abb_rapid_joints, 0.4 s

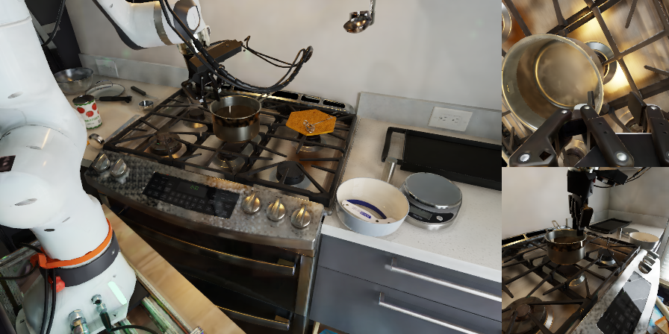R joints -33 0 57 -133 -10 143 -50, 508 207 205, 19 -5 -98, -97 14 -20, 44. Camera -78 -522 640, 58 56 -60, 69 -73 -2
MoveAbsJ [-33.3,-0.4,57.3,-133.5,-10.5,143.5,-49.9], vmax, fine, tool0;
g_MoveTo 43.9;

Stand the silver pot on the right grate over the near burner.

MoveAbsJ [-32.4,3.6,57.5,-130.5,-13.6,141.8,-46.1], vmax, fine, tool0;
g_MoveTo 44.3;
